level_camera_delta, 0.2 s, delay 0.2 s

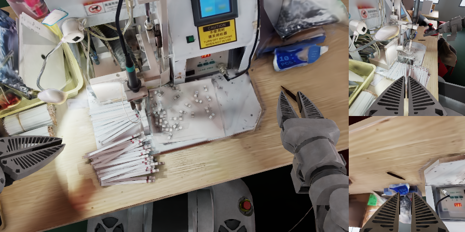R 259 738 305, 1 55 84, -100 0 2, 30. L -229 676 178, 69 59 41, 56 -9 -82, 6. Camera 798, 0 94 33, 100 0 0

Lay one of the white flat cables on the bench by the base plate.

R500500500500500500502 L512544520505512511501
